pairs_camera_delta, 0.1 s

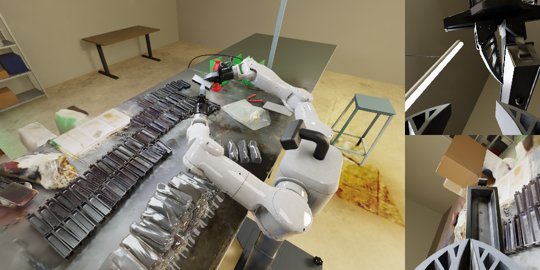R 16 -308 1094, -98 19 6, 12 30 95, 2. L 1 -244 1023, 8 -94 35, 0 35 94, 50. Camera 819, 0 -76 -65

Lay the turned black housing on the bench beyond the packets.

R: position x=+12 y=-13 z=-49 rotation rx=-2.9 ry=-6.0 rz=+0.9 grip=-2 | L: position x=+0 y=+0 z=+0 grip=+1
